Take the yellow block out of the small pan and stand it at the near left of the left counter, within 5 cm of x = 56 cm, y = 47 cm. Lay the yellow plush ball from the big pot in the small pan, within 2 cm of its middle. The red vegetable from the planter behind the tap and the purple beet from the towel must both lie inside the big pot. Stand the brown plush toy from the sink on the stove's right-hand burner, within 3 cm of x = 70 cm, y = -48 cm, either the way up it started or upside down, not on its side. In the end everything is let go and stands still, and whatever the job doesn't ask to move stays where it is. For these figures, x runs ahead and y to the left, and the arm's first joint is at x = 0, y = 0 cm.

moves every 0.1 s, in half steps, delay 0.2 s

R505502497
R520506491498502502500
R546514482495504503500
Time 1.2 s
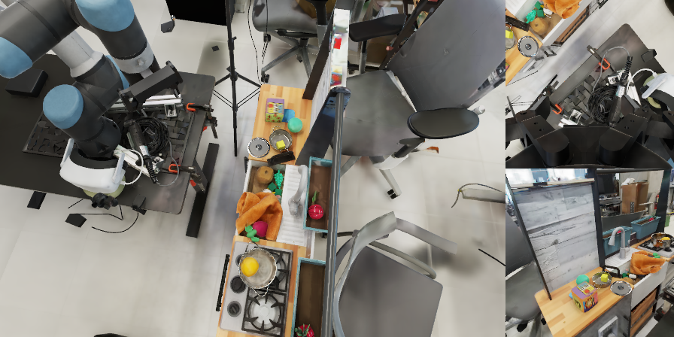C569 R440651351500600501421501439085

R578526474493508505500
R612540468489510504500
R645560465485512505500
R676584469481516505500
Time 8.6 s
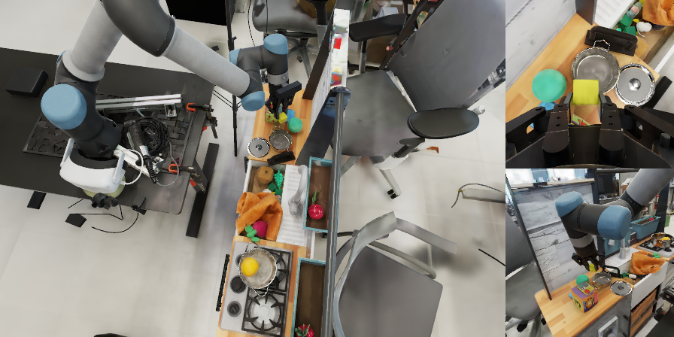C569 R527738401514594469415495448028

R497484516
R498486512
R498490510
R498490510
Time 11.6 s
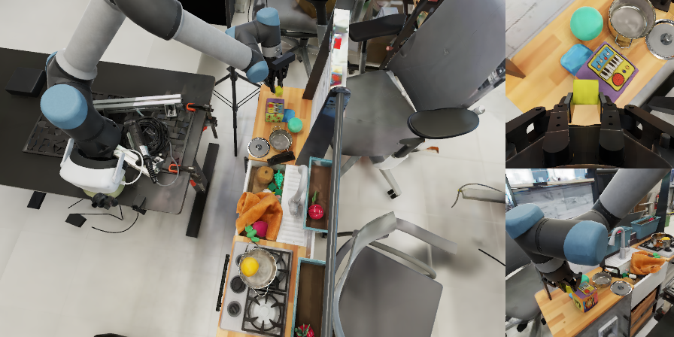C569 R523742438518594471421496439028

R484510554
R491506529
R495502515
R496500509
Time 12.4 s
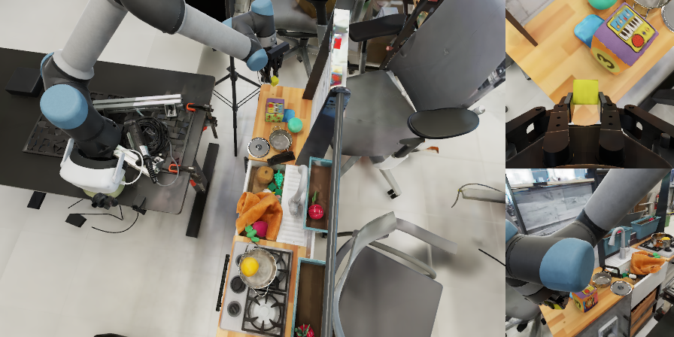C569 R520745450518594472422496437028

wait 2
R500510498
R498520500
R498530502
R498538502
R497540504
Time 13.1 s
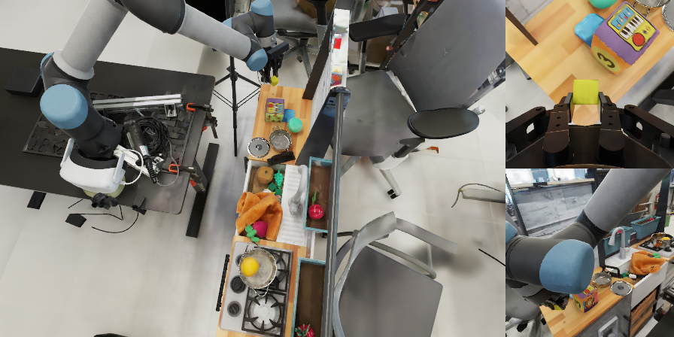C569 R520746450518594472422496437028

R497542504
R497542504
R497542504500498500490
R497542504
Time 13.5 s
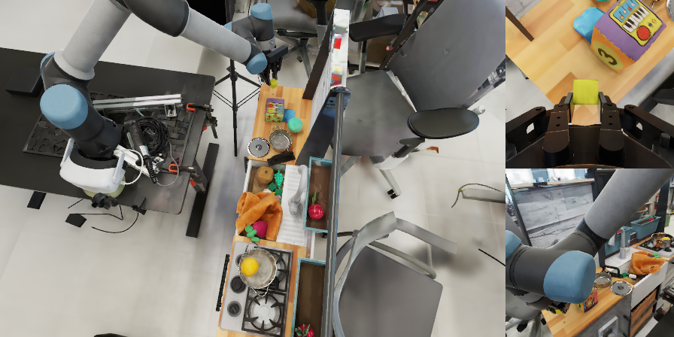C569 R520751450518594472422496437028

R497542506
R499542504
R499542504
R502542502
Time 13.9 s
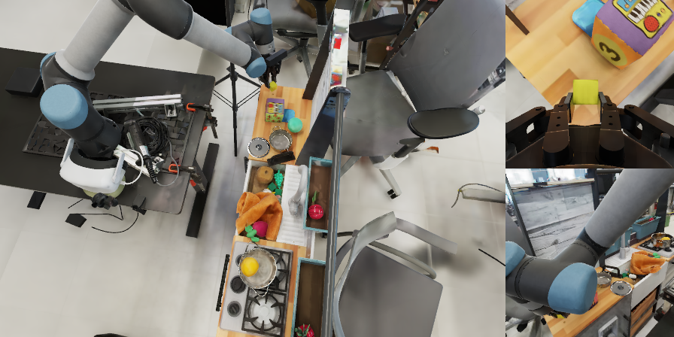C569 R519756450518594472423496437028

R502542502
R502540502
R502538502
R502532502
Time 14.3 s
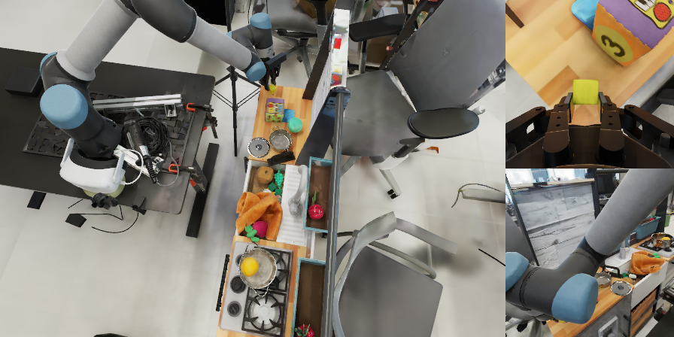C569 R519760450518594472423496437028

R502526502
R502520502
R502514502
R502510502500500500523
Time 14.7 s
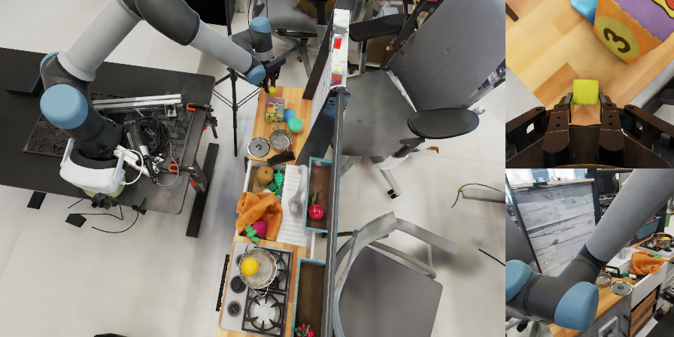C569 R519764450518594472423496437028

R502506500500500500523
R502504500500500500523
R500502500500500500523
R500494502500500500517
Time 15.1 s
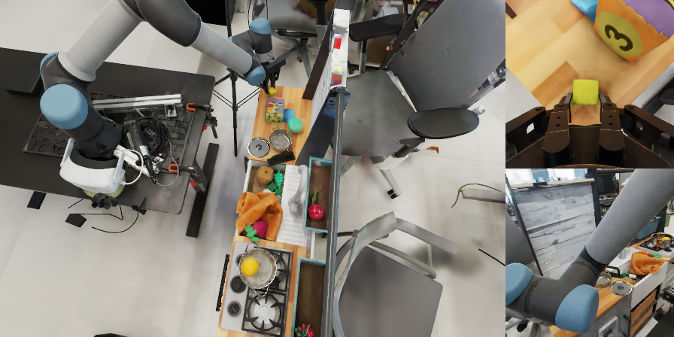C569 R519766451518594472423496437030

R499484504
R496464509
R494442513
R492414497504510499533
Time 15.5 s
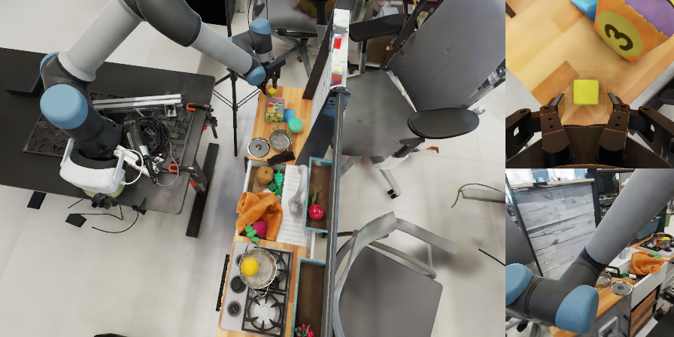C569 R519766451518594472423496437050

R491394480508518499533
R491386458512530500533
R495384440516536501533
R496396434516538503519
